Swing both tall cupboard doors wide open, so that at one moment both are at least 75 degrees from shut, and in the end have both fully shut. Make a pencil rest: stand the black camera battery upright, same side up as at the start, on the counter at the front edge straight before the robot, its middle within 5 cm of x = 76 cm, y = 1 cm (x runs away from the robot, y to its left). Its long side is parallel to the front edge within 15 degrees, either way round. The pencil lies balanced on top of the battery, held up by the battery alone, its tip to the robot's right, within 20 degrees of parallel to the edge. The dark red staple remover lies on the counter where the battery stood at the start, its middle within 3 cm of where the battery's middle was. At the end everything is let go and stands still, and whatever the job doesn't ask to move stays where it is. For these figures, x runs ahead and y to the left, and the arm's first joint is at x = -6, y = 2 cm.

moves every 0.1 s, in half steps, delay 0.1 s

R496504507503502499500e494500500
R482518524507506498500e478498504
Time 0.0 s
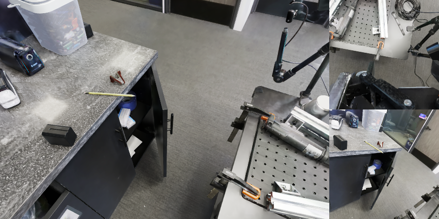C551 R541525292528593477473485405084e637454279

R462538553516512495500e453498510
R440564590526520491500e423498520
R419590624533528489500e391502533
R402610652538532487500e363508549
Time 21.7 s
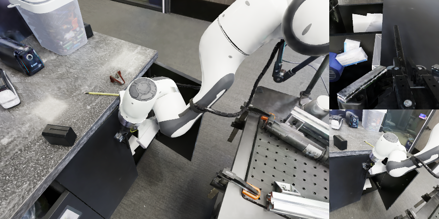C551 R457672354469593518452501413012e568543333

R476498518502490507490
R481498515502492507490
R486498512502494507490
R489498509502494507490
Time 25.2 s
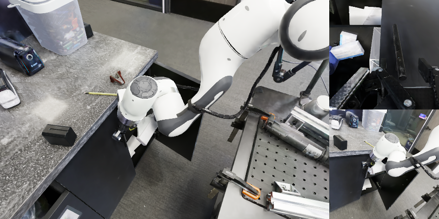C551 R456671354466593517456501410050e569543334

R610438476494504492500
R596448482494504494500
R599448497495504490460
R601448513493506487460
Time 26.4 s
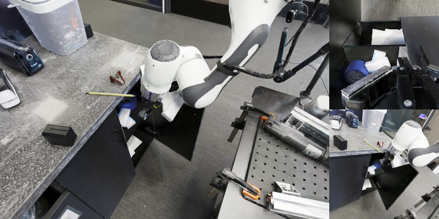C551 R483654367482597516451506413000e581517344

R582452534491504481500
R566458523492502485500
R568456525492502485500
R571456526492504485500
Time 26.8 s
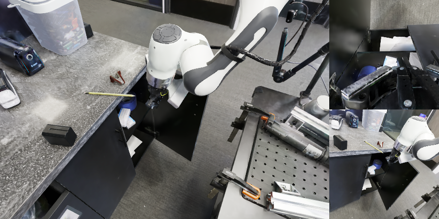C551 R492649375491599514450508414000e587512347

R577452535491504482500
R564460524492504487500
R565458527492504485500
R568458530492504485500
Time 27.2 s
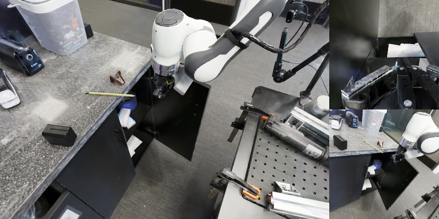C551 R500645382499599512449510415000e592509349

R575454536493504483500
R559460525493502487500
R559460533495502488500
R559464539495504488500
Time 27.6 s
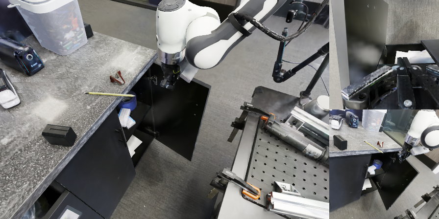C551 R507640389505599512449513415000e595506349

R562464551495504488500
R548470540496504492500
R543474549499504496500
R543480555501504496500
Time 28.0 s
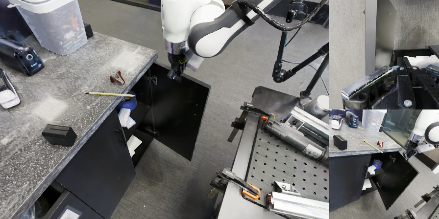C551 R515637397510599512448515416000e598504350

R546482567502504494500
R537484556
R537490562503502497500
R535494568504502499500
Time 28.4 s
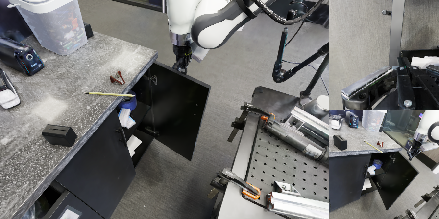C551 R520635406512598514447518417000e600504351

R538498579506504500500
R530502564506502500500
R521530555
R510560547504500501500
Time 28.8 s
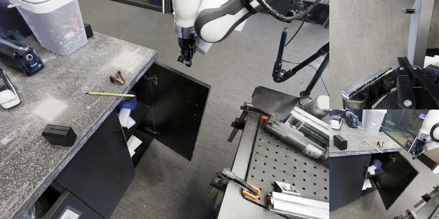C551 R526634417514598517446522419000e601506353

R503564539
R488572519
R475572500
R464554482
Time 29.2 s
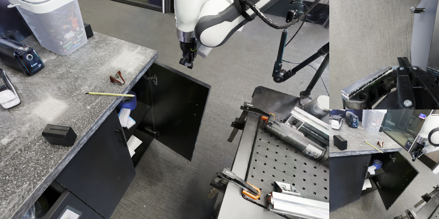C551 R526642418515598516446522419000e600511354

R458536472503502503500
R450520457501504503500
R445510447497508501500
R434508435495508511500
